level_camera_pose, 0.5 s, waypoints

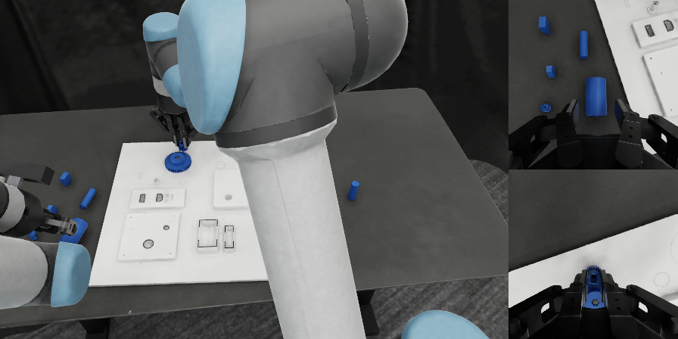R -170 676 719, -1 100 2, 96 2 -29, 14. L -369 651 452, 10 91 41, 98 0 -22, 44. Camera 726, 0 74 68, 100 0 0
R458669430499600502596502471014 L408663363510591541598500478044

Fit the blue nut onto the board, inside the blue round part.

R458671430500600500596500471000
